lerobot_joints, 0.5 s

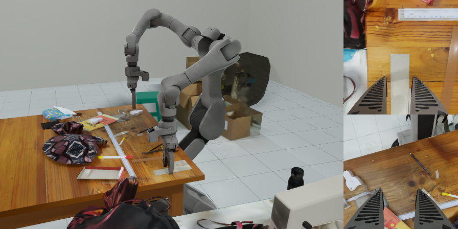R joints 50 -51 -148 -119 3 22 58, 403 -210 136, 0 1 -100, 26 97 1, 85. L joints -40 67 154 -98 -134 53 28, 400 405 17, 0 0 -100, 0 -100 0, 65. Camera 872 1751 803, -32 -88 -34, -94 34 0
{"right_j1.pos": 49.9, "right_j2.pos": -51.1, "right_j3.pos": -147.8, "right_j4.pos": -118.6, "right_j5.pos": 2.8, "right_j6.pos": 21.7, "right_j7.pos": 58.2, "right_grip.pos": 71, "left_j1.pos": -40.3, "left_j2.pos": 67.3, "left_j3.pos": 154.3, "left_j4.pos": -97.6, "left_j5.pos": -134.2, "left_j6.pos": 52.6, "left_j7.pos": 28.3, "left_grip.pos": 54}

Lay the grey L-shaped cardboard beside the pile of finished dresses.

{"right_j1.pos": 49.9, "right_j2.pos": -51.1, "right_j3.pos": -147.8, "right_j4.pos": -118.6, "right_j5.pos": 2.8, "right_j6.pos": 21.7, "right_j7.pos": 58.2, "right_grip.pos": 71, "left_j1.pos": -51.4, "left_j2.pos": 69.1, "left_j3.pos": 156.2, "left_j4.pos": -98.8, "left_j5.pos": -141.8, "left_j6.pos": 60.6, "left_j7.pos": 35.7, "left_grip.pos": 63}
